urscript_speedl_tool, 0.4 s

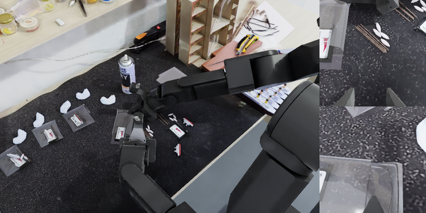R -103 900 757, -81 59 -1, 0 1 100, 0. L -59 840 583, 5 69 72, 100 0 -7, 29. Camera 920, 0 75 66, 100 0 0

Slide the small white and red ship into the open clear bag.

speedl(in_tool([0.001, -0.001, 0.002, 0.00, 0.00, 0.00]), a=5) # right
rq_move(255) # right
speedl(in_tool([-0.002, 0.116, -0.021, 0.03, 0.05, -0.03]), a=5) # left
rq_move(185) # left
